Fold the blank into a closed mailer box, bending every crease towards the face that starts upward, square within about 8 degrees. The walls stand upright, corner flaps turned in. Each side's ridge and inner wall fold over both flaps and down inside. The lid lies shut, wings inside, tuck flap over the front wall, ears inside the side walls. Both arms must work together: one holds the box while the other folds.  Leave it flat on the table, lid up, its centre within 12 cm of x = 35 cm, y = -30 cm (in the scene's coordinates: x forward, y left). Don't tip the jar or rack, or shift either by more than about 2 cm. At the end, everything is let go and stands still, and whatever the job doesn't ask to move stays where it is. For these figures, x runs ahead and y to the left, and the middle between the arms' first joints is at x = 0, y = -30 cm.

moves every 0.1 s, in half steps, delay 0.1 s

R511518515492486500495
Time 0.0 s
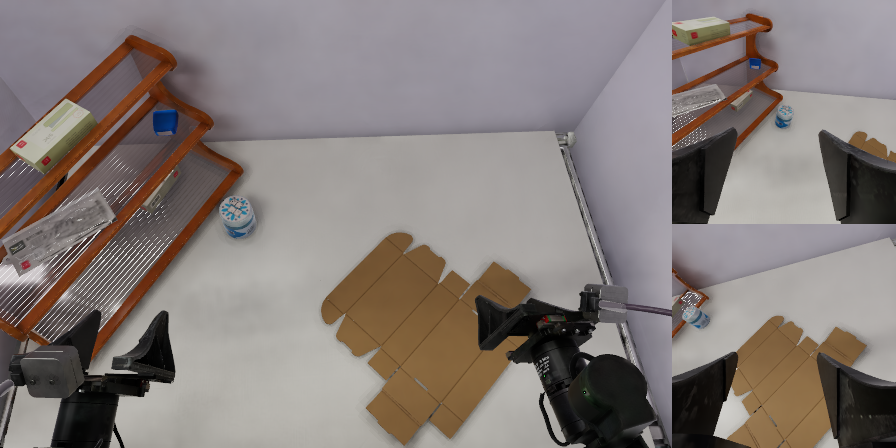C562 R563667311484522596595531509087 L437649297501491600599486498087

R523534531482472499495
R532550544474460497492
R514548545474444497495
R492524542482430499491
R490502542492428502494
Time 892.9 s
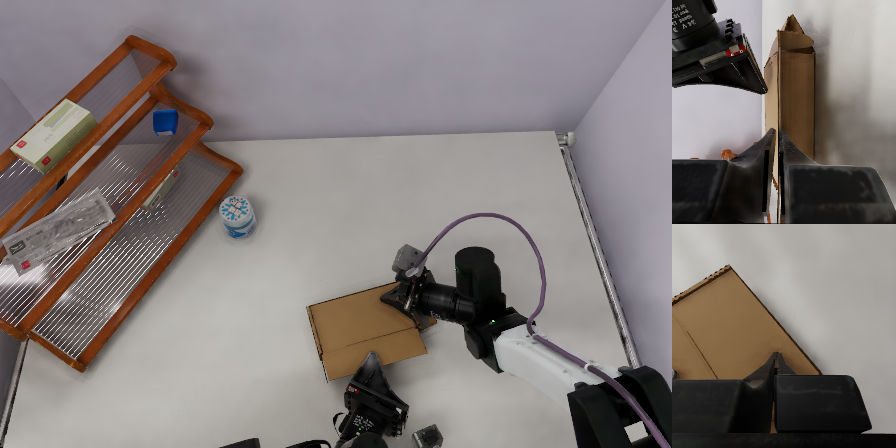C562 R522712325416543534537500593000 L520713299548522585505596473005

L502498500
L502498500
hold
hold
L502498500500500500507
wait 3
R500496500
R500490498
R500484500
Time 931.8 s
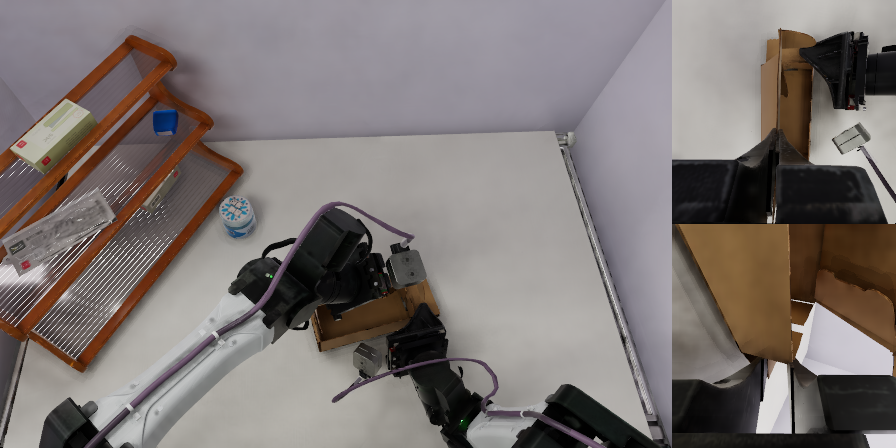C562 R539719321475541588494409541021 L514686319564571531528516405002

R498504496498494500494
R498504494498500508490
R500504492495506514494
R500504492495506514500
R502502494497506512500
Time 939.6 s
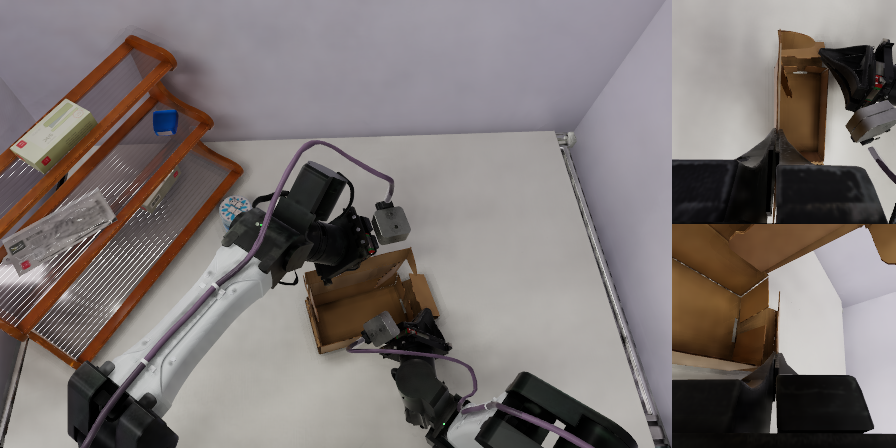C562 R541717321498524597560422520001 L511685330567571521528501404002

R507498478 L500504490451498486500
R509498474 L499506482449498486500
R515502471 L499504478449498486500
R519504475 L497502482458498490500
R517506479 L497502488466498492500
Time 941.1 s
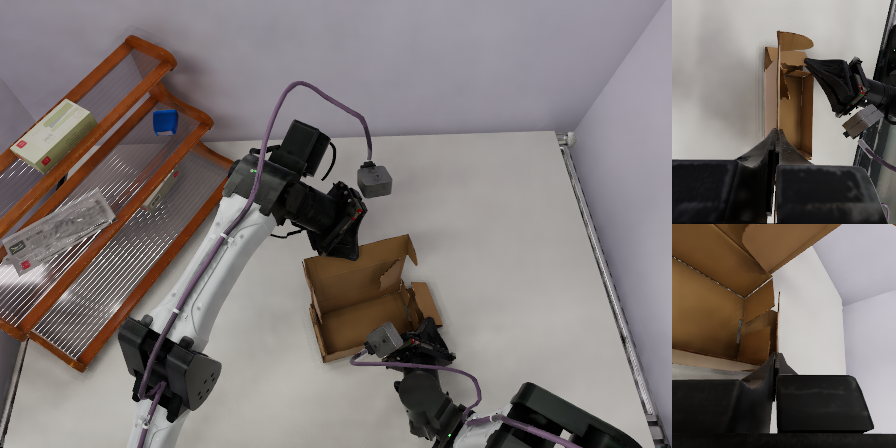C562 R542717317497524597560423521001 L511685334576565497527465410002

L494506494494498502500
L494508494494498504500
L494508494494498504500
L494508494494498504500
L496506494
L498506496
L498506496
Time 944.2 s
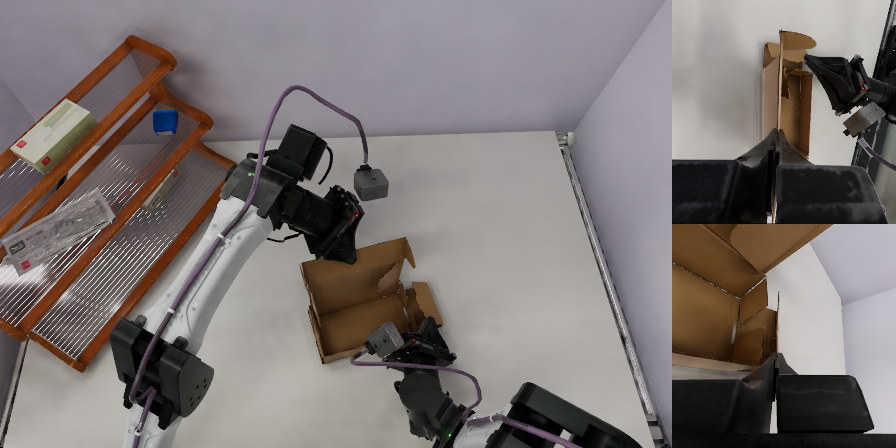C562 R542716317498523597560423520001 L510686333576565498528464411002

L491500526526500511500
L491500522522502509500
L493500518520502509500
L493500514518502509500
L493500514518502507500
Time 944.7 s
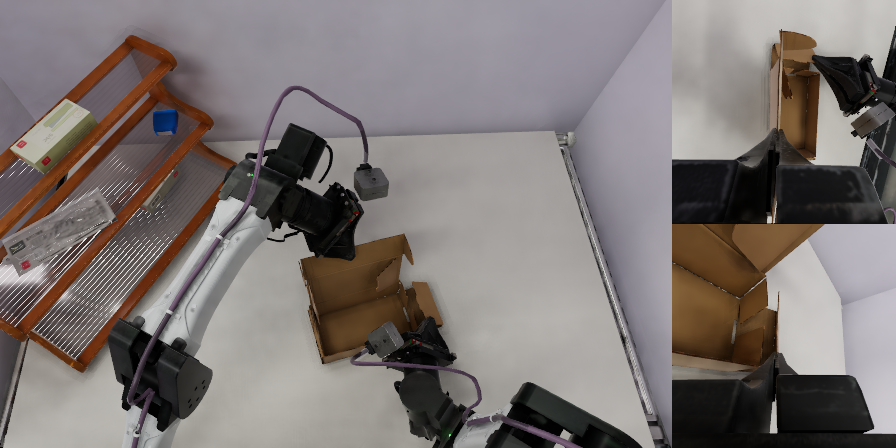C562 R542716317498523597560423520001 L509686334575567501529469410002

L493500512516502507500
L493500512516502507500
L494500510514502507500
L494500510514502507500
L493500512514502507500
L494500510514502507500
L494500510514502507500
L494500510514502507500
L494500510514502507500
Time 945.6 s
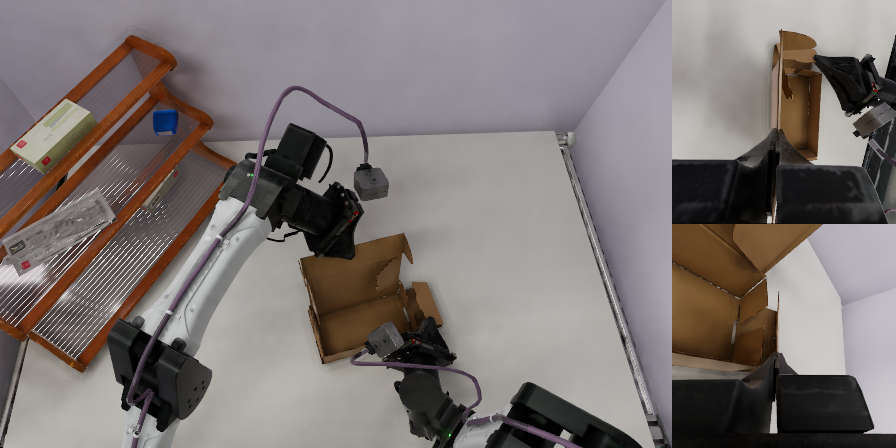C562 R542716317498523597560423520001 L509686335574567501529470409002

L496500508512500507500
L496498504508500504500
L498496498
L500496492
L500494490
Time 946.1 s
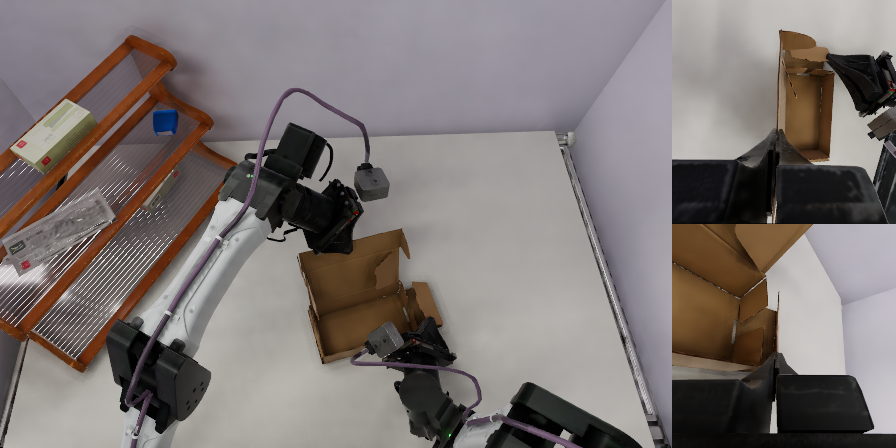C562 R542716317498523597560423520001 L508687338572569506529477407002

L500494490
L500496490
L500496490
L500490490
L500486492492500498500
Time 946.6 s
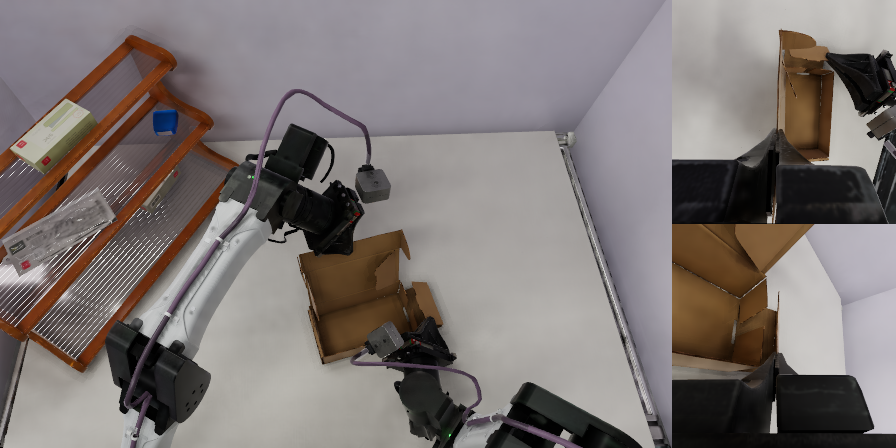C562 R542716317498523597560423520001 L509687337572569506529478407002

L500488498498500498500
L502490504504500498500
L503498516510500498500
L503500520514500499500
L503496520514500499500
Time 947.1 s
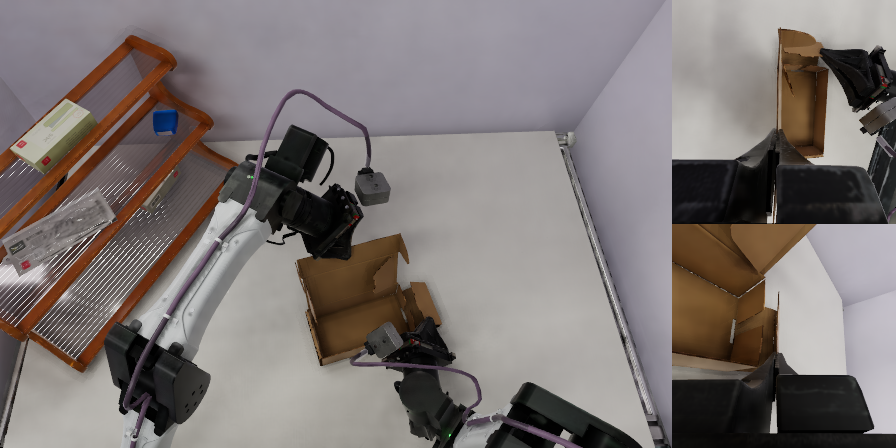C562 R542716317496524597560423521001 L508686335571570504529476408002

L503496520514500499500
L503496520512500499500
L503496520510500498500
L505494518510500498500
L505494518510500498500
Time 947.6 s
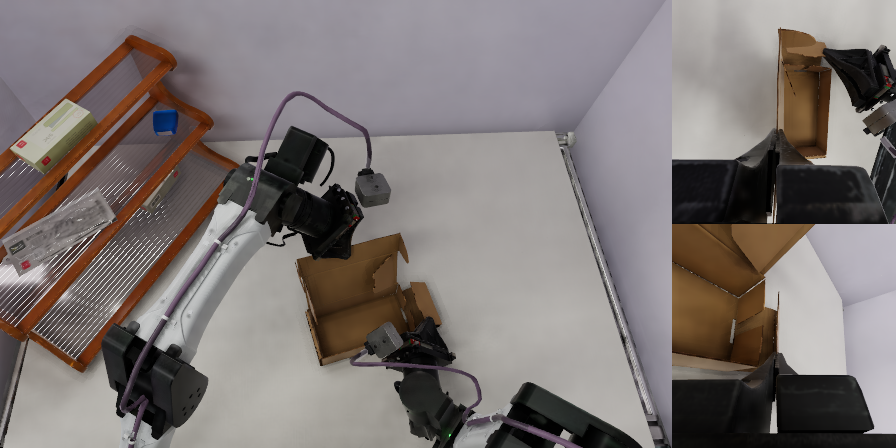C562 R542716317496524597560423521001 L508687335570571506530478407002

L505494516508500496500
L505494514508500496500
L505494512506500496500
L505494512504500496500
L504494508
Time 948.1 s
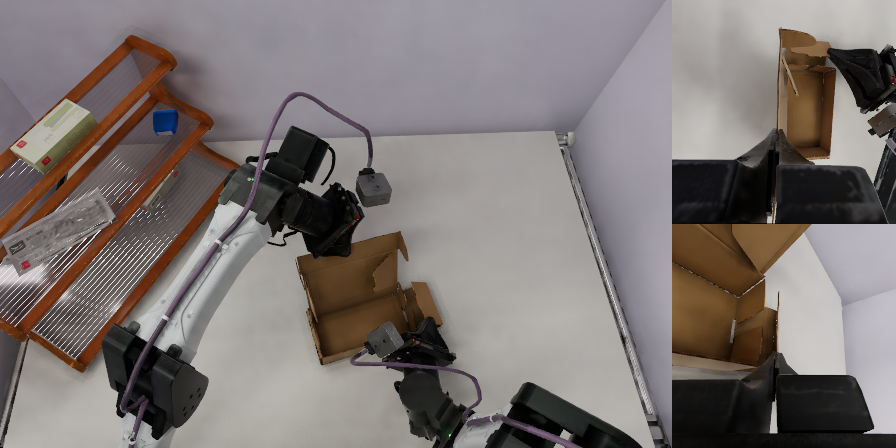C562 R542716317497523597560423520001 L508687336570571507530480407002

L504494506
L504494506
L504494506
L504496504
L504494504
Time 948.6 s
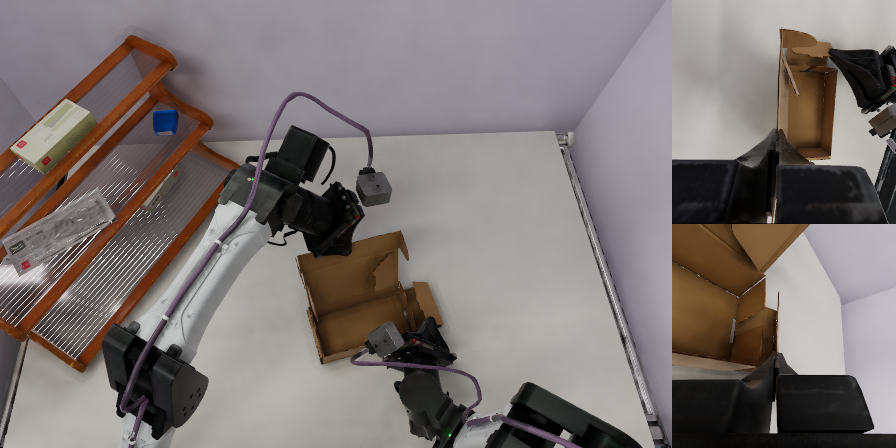C562 R542716317498523597560423520001 L508687336570571508530481406002

L504498502
R496502500 L504498502
R496502500 L504502500
R496502500 L502504498
R496502500 L502508498
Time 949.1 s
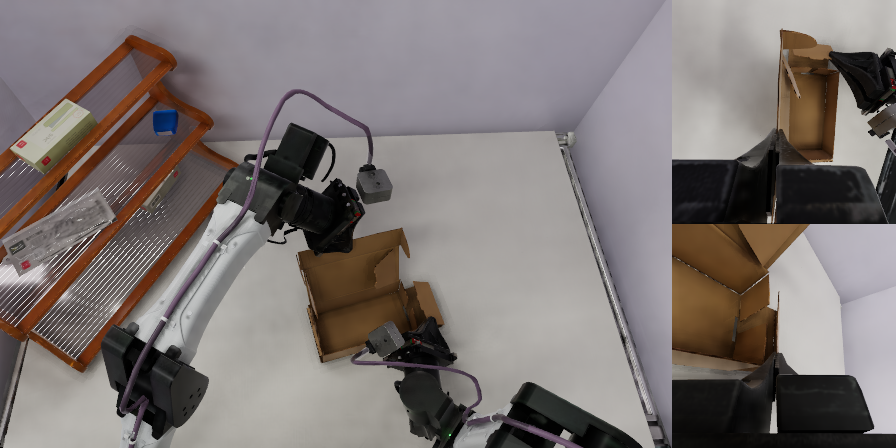C562 R543716317499523597560422519001 L508685337571570509530482406002

R496502500 L502508498
R496502500 L502506496
R496502500 L502506496
L500502496
L500502496
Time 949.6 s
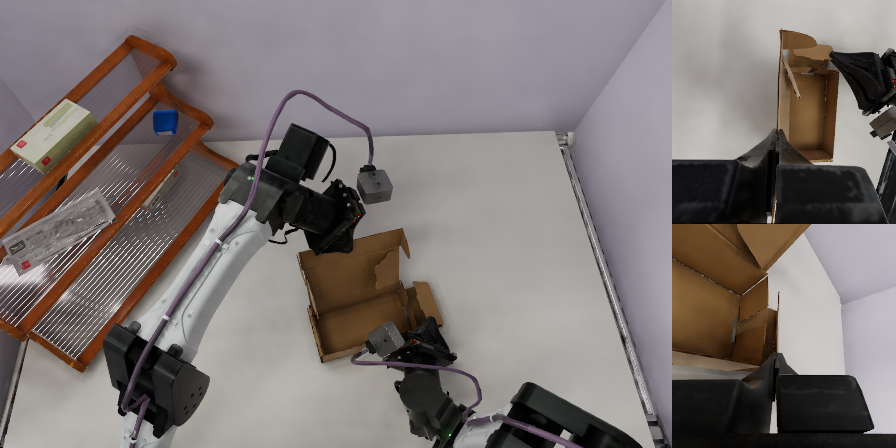C562 R543716317498523597560423520001 L508686337571570509529482406002

hold
L502500492496500498500
L503500488494500498500
L503500486490500498500
L503500484488500497500
L503500478486500497500
L503500474484500497500
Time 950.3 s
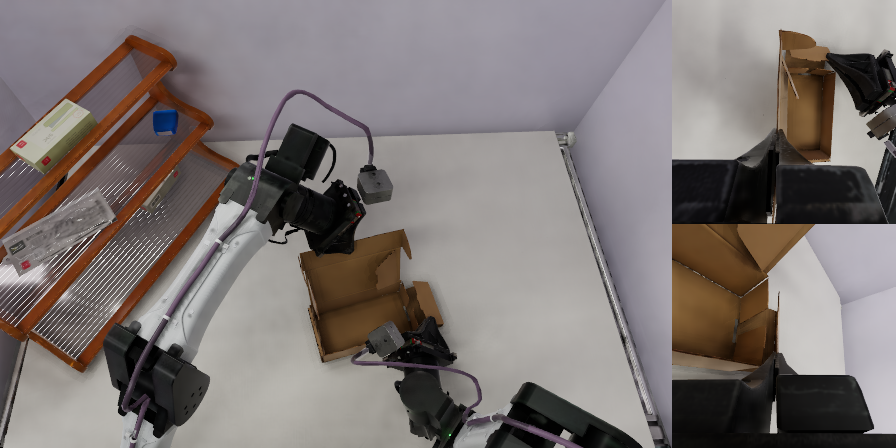C562 R542716317498523597560423519001 L509686337572569507529480406002

L503498472484500497500
L503496470484498497500
L501498474486498499500
L499498478488498499500
L499500480490500500500
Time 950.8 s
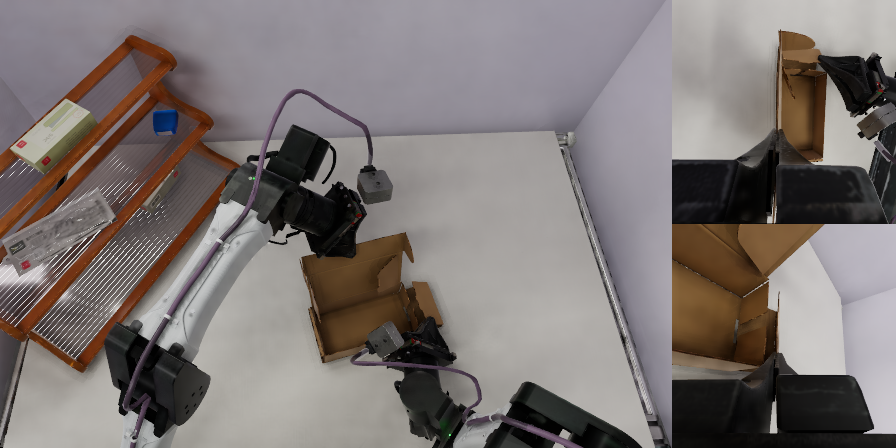C562 R542716317498523597560423520001 L510686335573568504528475407002

L499500480490500502500
L497500482492500502500
L497500482492500502500
L497500484492500502500
L497500486494500502500
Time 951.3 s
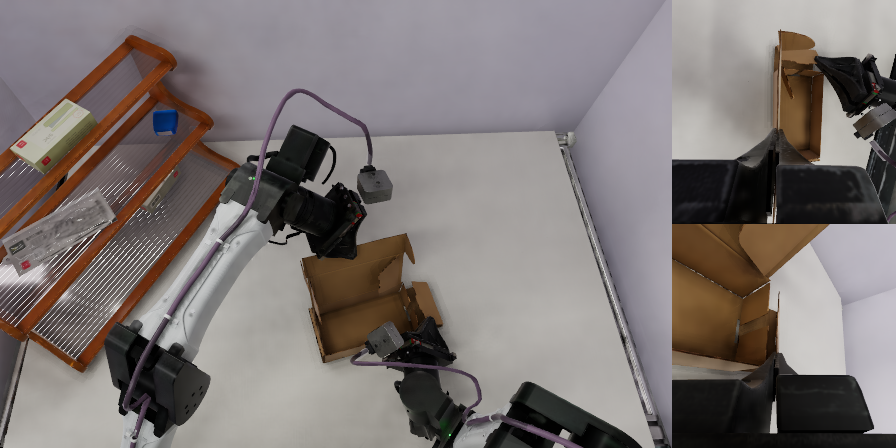C562 R542716317497523597560423520001 L510685334574567503528473408002

L497502488
L496502492
L496500494
L496496498
L496496500
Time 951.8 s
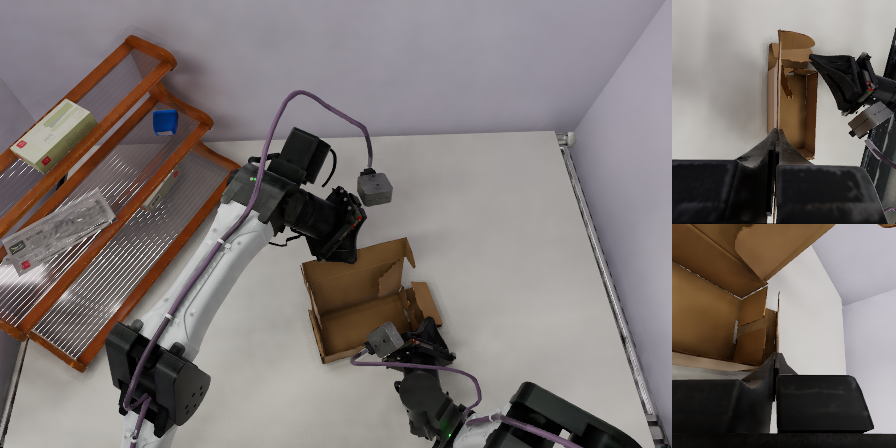C562 R542717317497523597560423520001 L510686333574567501528470409002

L496496500
L496494500
L496496500
L496496502
L496496502
L498496504
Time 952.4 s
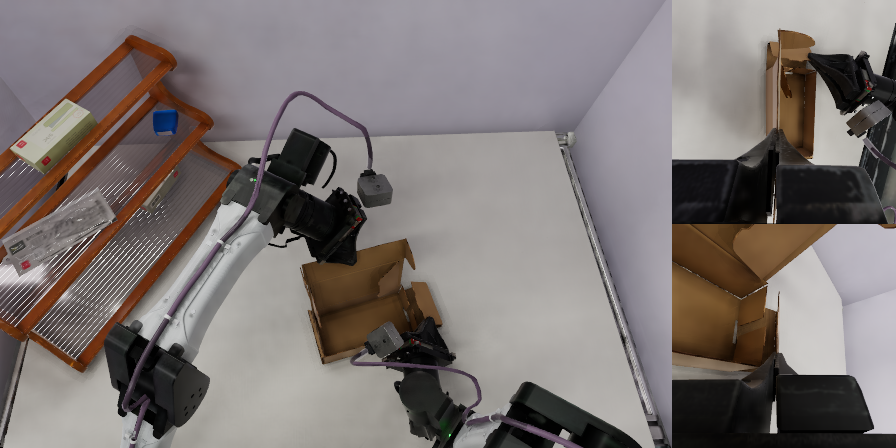C562 R542717317497523597560423520001 L510686332574568500528470409002

L498496504
L498496504
L498496504
L498496504
L498496504
L500496504
L500496504
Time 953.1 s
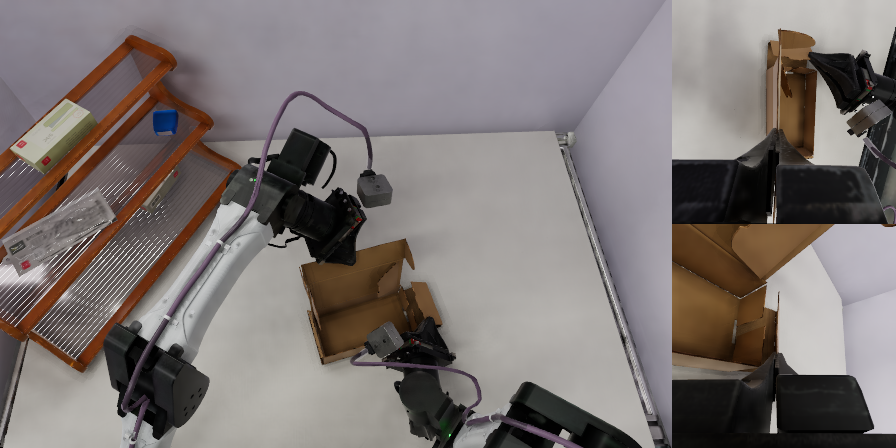C562 R542717317497523597560423520001 L510686332573568500528470409002

L500496504
L500498504
L500496504
L500496504
R504494500495502514500 L502496504
R504490502491502530500 L502496502
R506486502488500538500 L502496502
R504486504488498543500 L502496504
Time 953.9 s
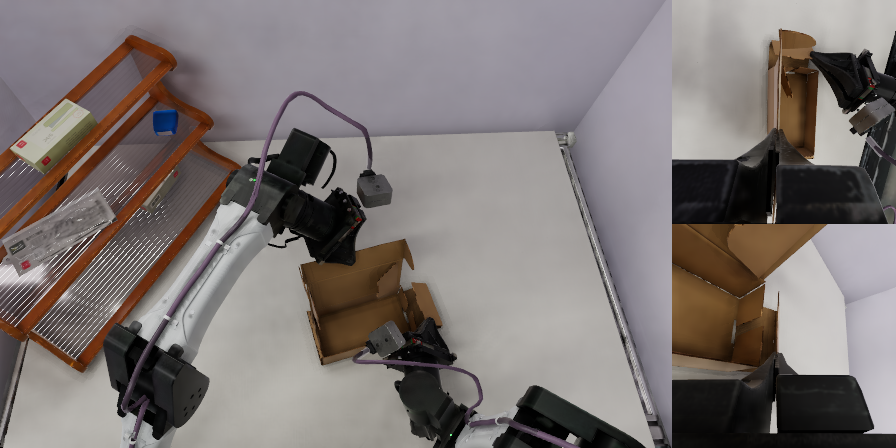C562 R542716317497525597562424521001 L510686332573568501529470409002

R506498500486498539500 L502496504
R508508496484496537500
R508510494482496535500
R508508492482494537500
R506508492482494537500
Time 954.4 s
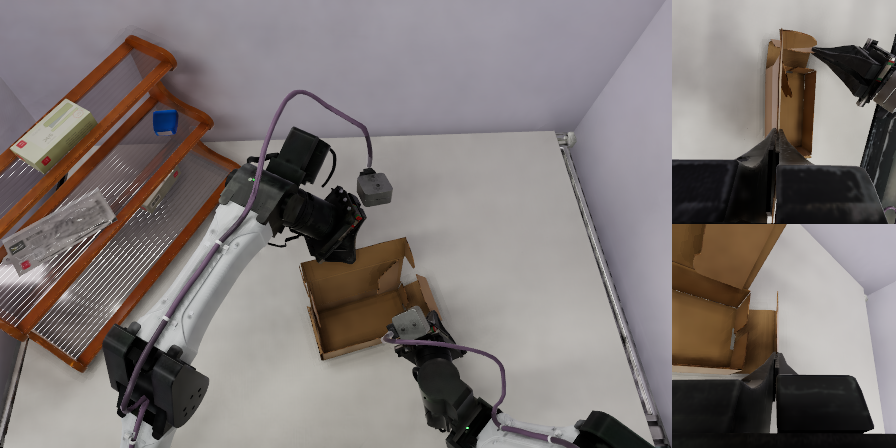C562 R544711319492527596580444522001 L510685332573568502529471409002

R506508490482494537500 L502504498
R504510490482494533500 L502506498
R503508488483494531500 L502506498
R501506488485494531500 L500506500
R501504488485494531500 L500506500
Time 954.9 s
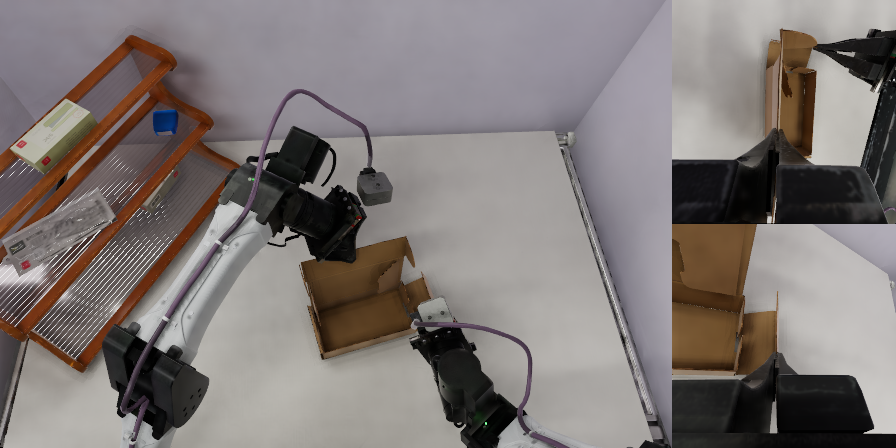C562 R545709320487531594589462525001 L510685333573568502529472408002

R497502488487494527500 L500506498
R493502488487494523500 L502506498
R489500487489494520500 L502506498
R488496489489494520500 L500506498
R484494491491494518500 L500506500
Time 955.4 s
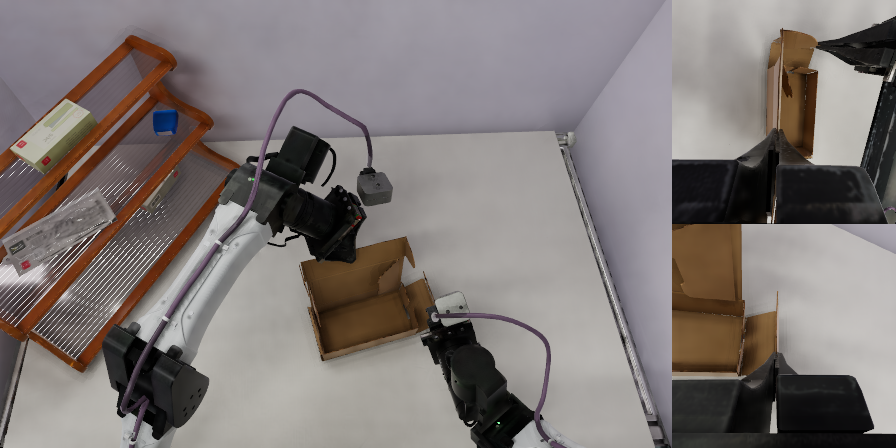C562 R546708319483533593593475526001 L510685333573568502529472408002

R480490491491494516500 L500506500
R476486493493494516500 L502504500
R474482495493494516500 L502504500
R468478497495494516500
R464478494497494514500
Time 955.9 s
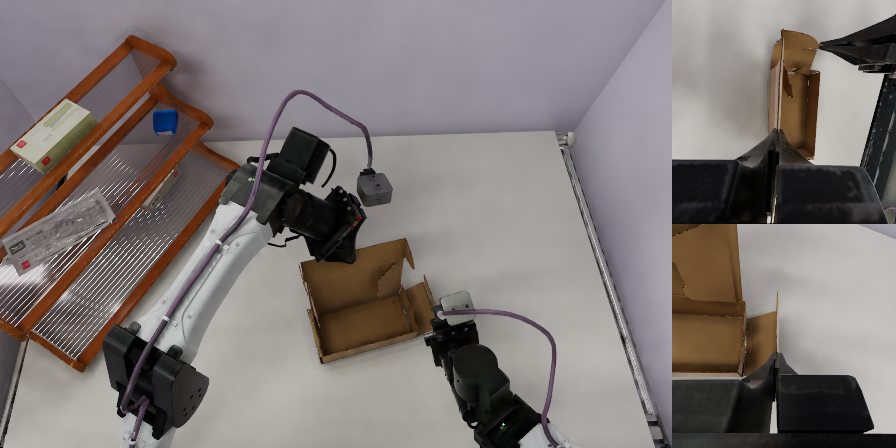C562 R546707318482535592594480526001 L510685332573568502529471409002

R468482495497494512500
R472484495498494510500
R474482495498494510500
R476480497500496510500
R472480497500496508500
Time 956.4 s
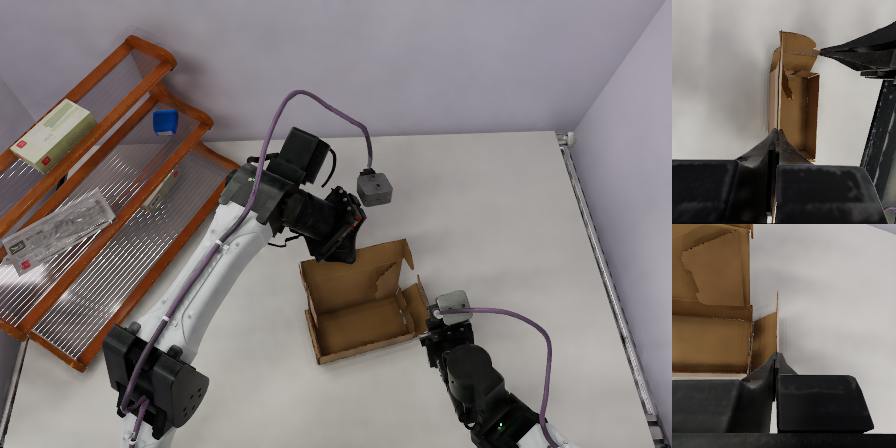C562 R543706317480536591595483527001 L510685332573568502529471409002

R472480497500496508500
R470480497500496508500
R470482497500496508500
R476486497500496506500
R482488499500496506500
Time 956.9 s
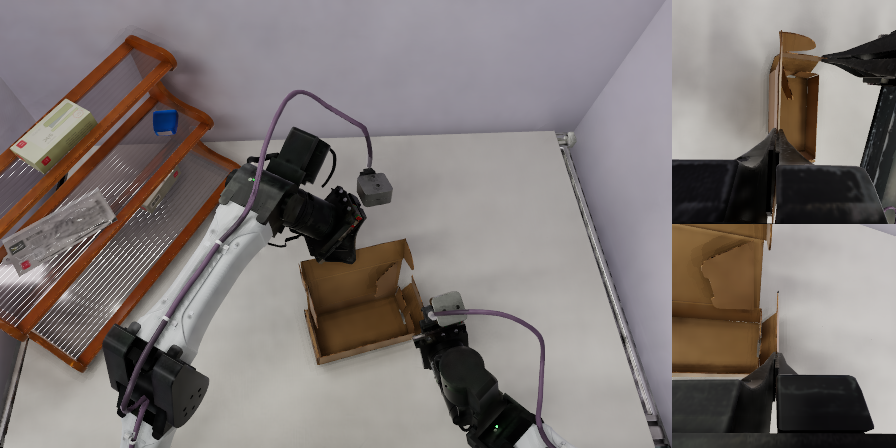C562 R540705316479535591595484528001 L510685332573568502529471409002

R486490501498496506500
R486490501498496506500
R486490501498496506500
R486490501500496506500
R488492501500496504500
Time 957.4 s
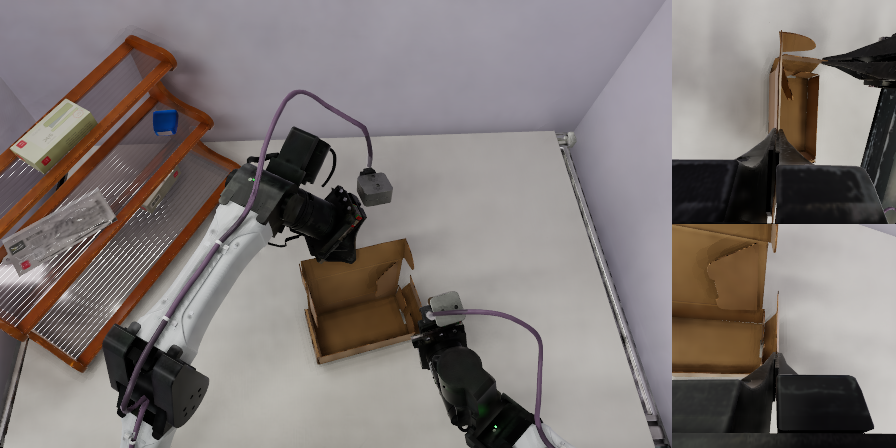C562 R539704316479535591595484528001 L510685333573568502529472408002

R490494500
R490494500 L500502496
R492496500 L500502498
R494496500
R498496500
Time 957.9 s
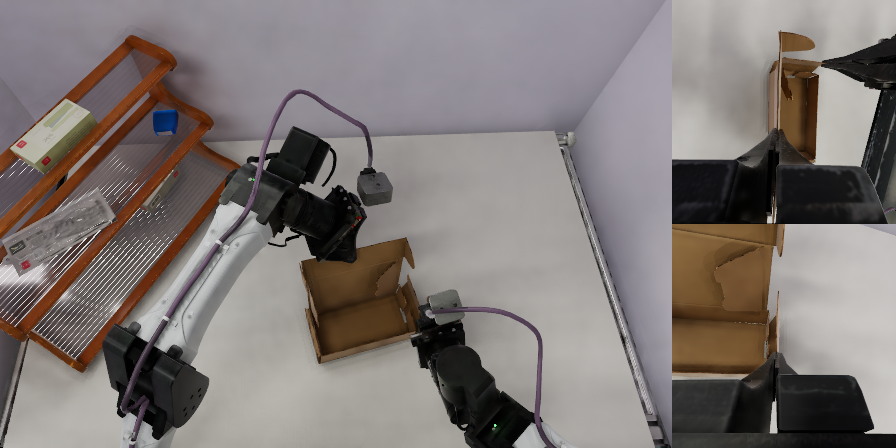C562 R538704316478536591595486529001 L510685333574568502528472408002

hold
R500496502
R500496502
R500496502
R500496502
R500496502
R500496502
hold
R500496502
hold
hold
R500496502
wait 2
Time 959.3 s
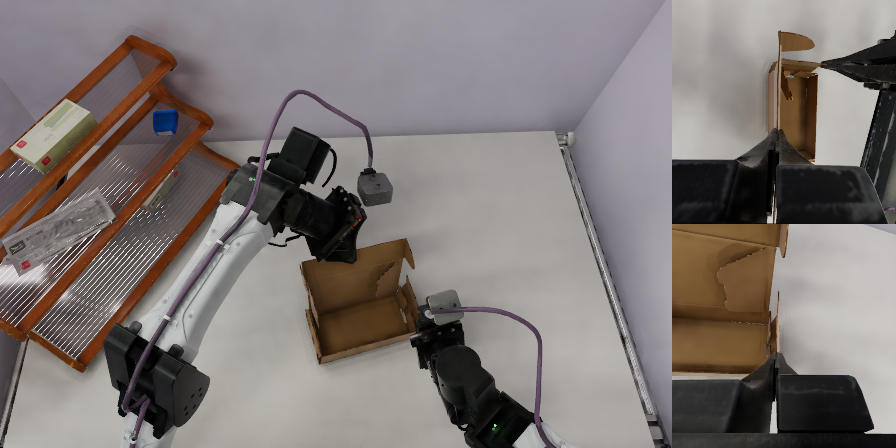C562 R538704316477536590595486529001 L510685332574568501528471409002

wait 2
R498498500
R494498498
R492498498
R490498498
R492498498
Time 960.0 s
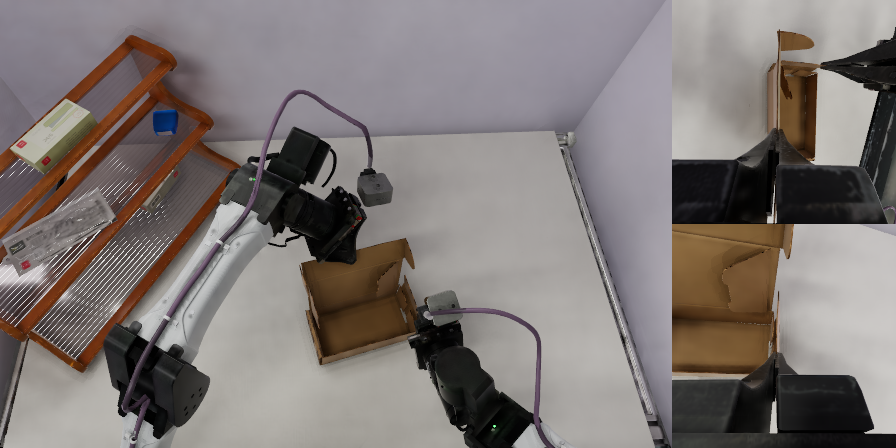C562 R537704315476535590594486530001 L510685332573568501528471409002

R492498500
R490500500500504498500
R492500500
R494502502
R498502502
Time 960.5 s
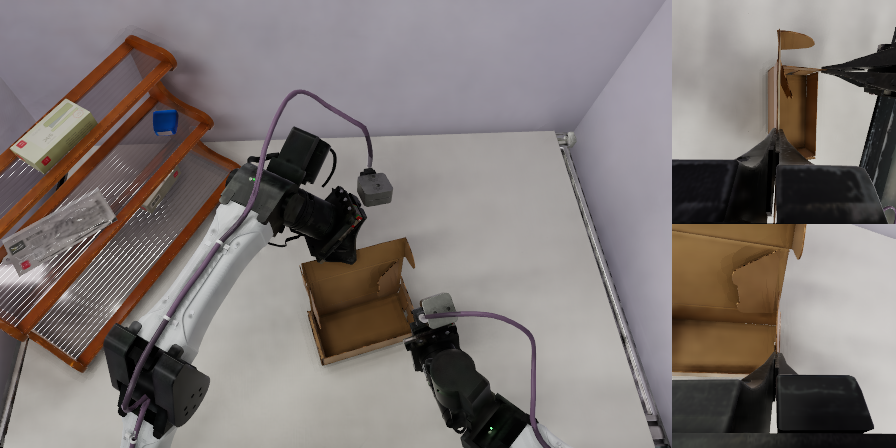C562 R535703315476535591594485531001 L510685332573568501528471409002

hold
hold
hold
hold
hold
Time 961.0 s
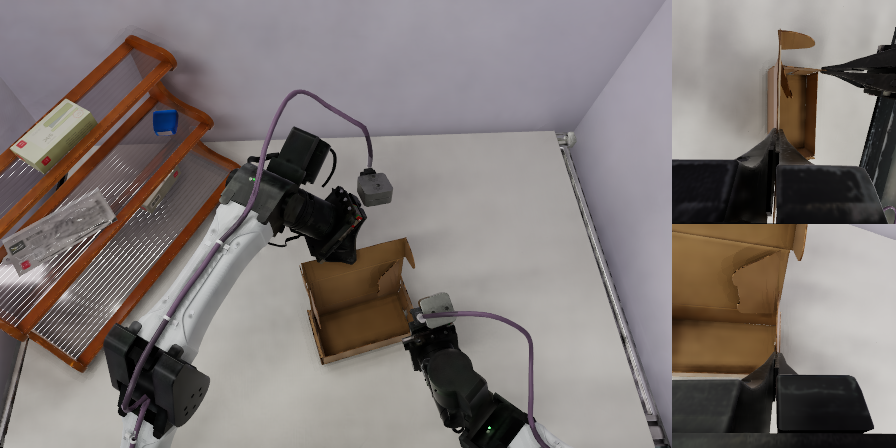C562 R535703315477535591594485530001 L510685332573568501528471409002

hold
hold
hold
hold
hold
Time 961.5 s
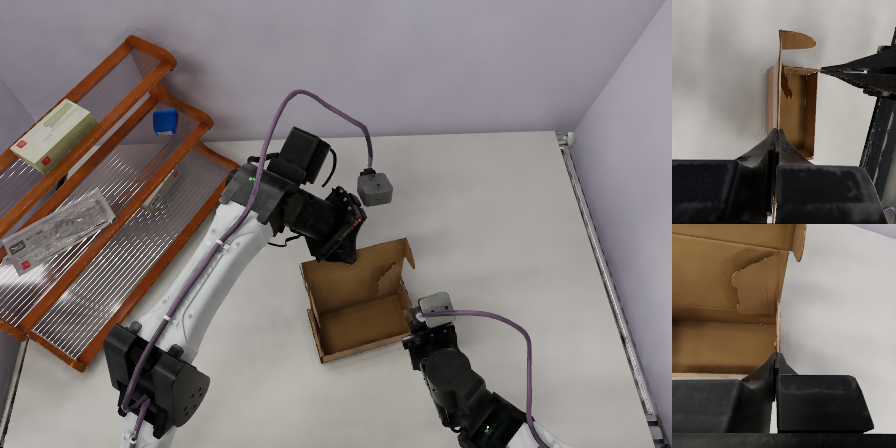C562 R535703315477535591595485529001 L510685332573568501528471409002

R498504498500500494500 L498502506504500502500
R496504498502500490500 L495502512506500502500
R494504498505500484500 L493502518510500502500
R494504498507498478500 L493502522512500505500
R494504498510498466500 L495502522514500505500
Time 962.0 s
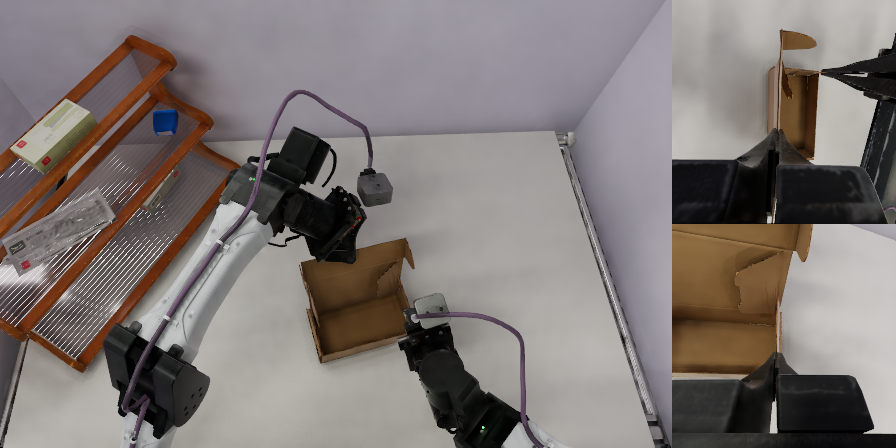C562 R534704315479535591594482528001 L510685333573568502529472408002

R492504498514498457500 L497500524516500503500
R494502498512498462500 L497500520514500503500
R498502498514500463500 L497498520514502503500
R500500500514500463500 L497498520516502503500
R496500500514500459500 L497498516514502503500
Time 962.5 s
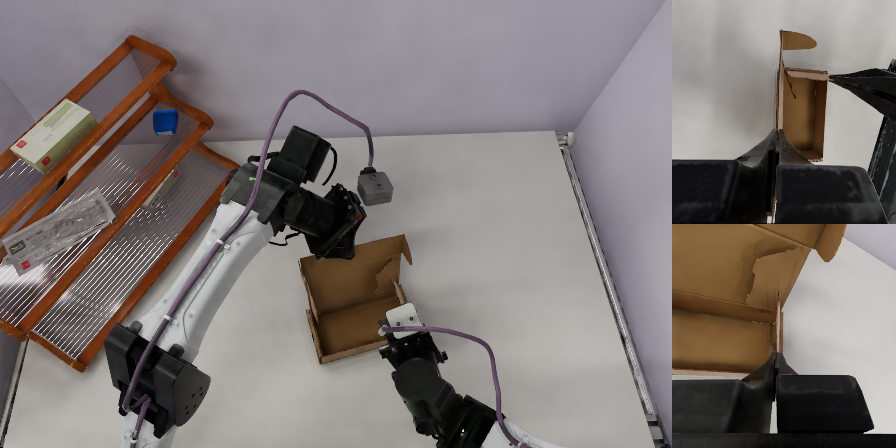C562 R531705314485534593589463528001 L509686335572570505530476408002

R496502500514500455500 L497498514512502501500
R498502498514500455500 L500498510510502500500
R498502498516500455500 L500498508508502500500
R498502498516500455500 L500498508506502500500
R498502498516500455500 L500498506506502498500
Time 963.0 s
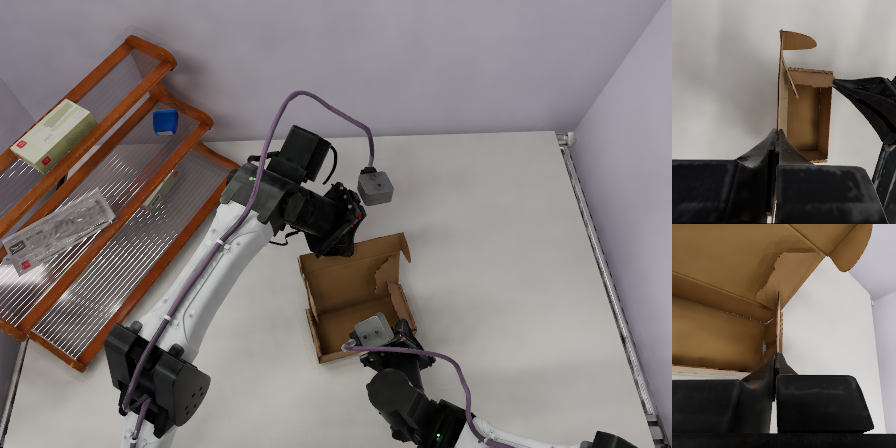C562 R529707313492529595576440524001 L509686336571570507530479407002

R502500500512500466500 L500498506
R506496500507498478500 L500498504
R500500500500500500500 L500500500500500500500
R500500500500500500500 L500500500500500500500
hold
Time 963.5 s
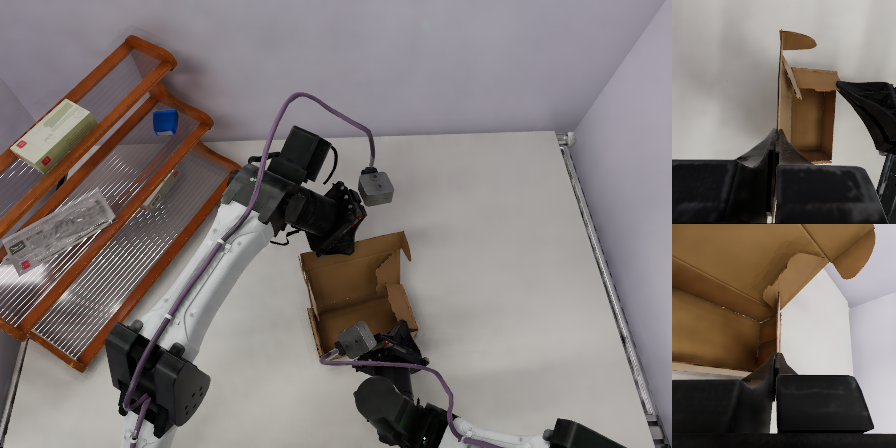C562 R528708313497526597567429521001 L509687337571570508529481406002

hold
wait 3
R498502498502498490500
R498504498505496480500
R498506498507496472500
R500504498507494468500
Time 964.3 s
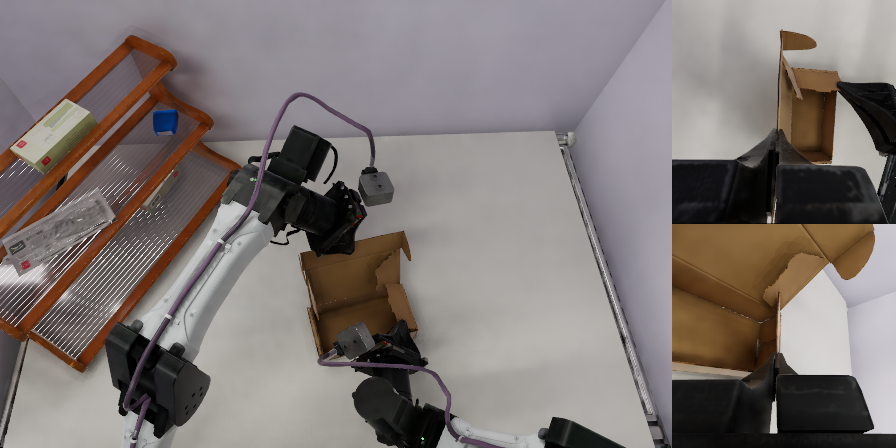C562 R528708313498524597565427520001 L509687337571570508528482406002

R500504498508496466500
R500502498510496466500
R500504498509498468500
R500502498509498468500
R500502498509500470500
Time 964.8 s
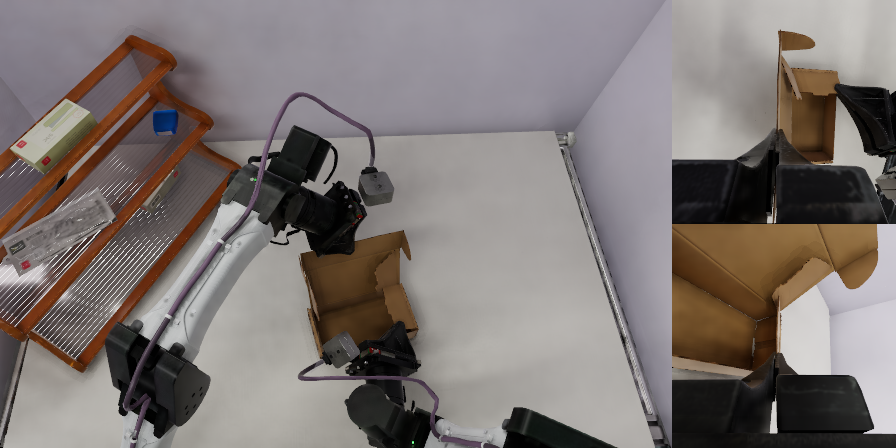C562 R527710313499521598552417518001 L509687337571570508529481406002

R500502498509500470500
R500502498507500470500
R500504498507498470500
R498504498507498470500
R498506498507498470500
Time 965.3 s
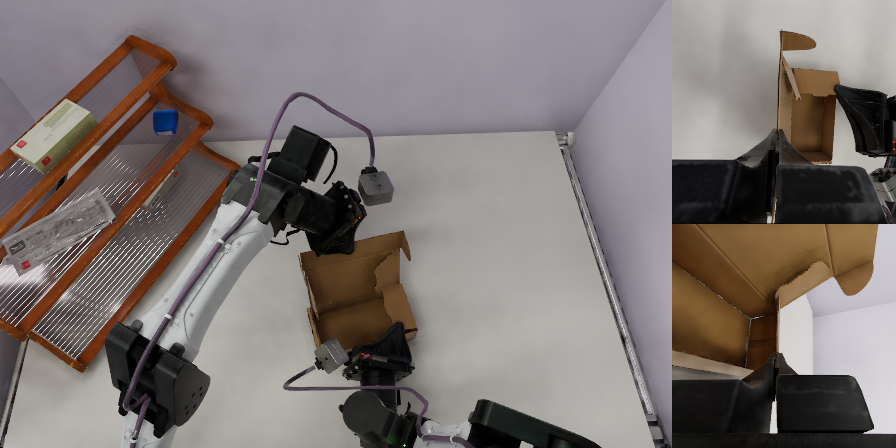C562 R527711313503515599539409513001 L509687337571570508529481406002

R498506498505496470500
R496506498505496470500
R498502498503496476500
R500500498503496482500
R500498500501498488500
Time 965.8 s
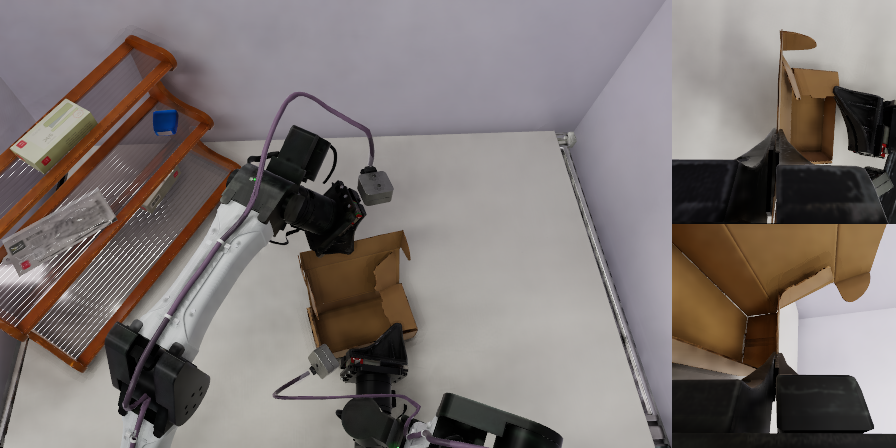C562 R526712313504511599526404509001 L509687337571570508529481406002

R502498498500498492500
R502500498500498494500
hold
hold
hold
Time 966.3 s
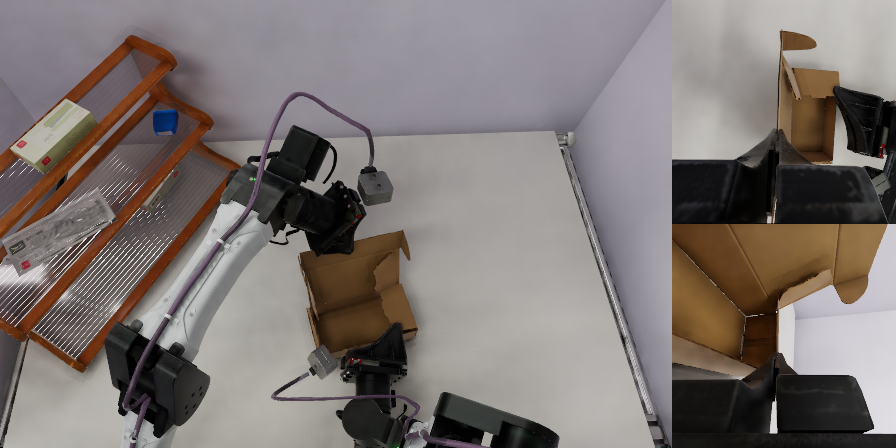C562 R526712313504510599522403509001 L509687337571570508529481406002

hold
hold
hold
hold
hold
